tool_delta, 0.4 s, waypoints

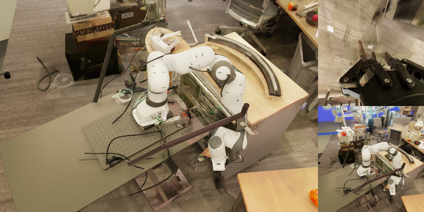R 387 1562 735, 26 97 -3, 76 -18 63, 32. Camera 1239, 0 78 62, 100 0 0

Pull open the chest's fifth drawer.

R600421603480509475499
